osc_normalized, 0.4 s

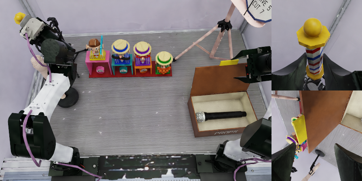R 296 -349 279, 49 15 -86, -86 -10 -50, 67. L 410 397 427, 55 78 31, 67 -63 38, 27. Camera -167 13 957, 49 3 -87, -2 -100 -4

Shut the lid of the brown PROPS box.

[0.000, 0.006, 0.003, 0.002, -0.009, 0.003, -0.56, 0.000, 0.000, 0.000, 0.000, 0.000, 0.000, 1.00]
